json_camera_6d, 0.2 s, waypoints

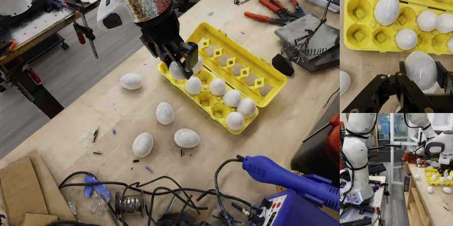R 23 -98 522, 34 49 80, 72 40 -56, 46. Camera 554, 1 -45 -89
{"arm": {"position": [0.023, -0.098, 0.522], "rotation": [0.599, -0.770, 0.218, 0.723, 0.403, -0.562], "gripper": 0.046}}

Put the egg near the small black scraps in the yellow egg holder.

{"arm": {"position": [0.047, -0.111, 0.535], "rotation": [0.443, -0.758, 0.478, 0.884, 0.281, -0.374], "gripper": 0.006}}
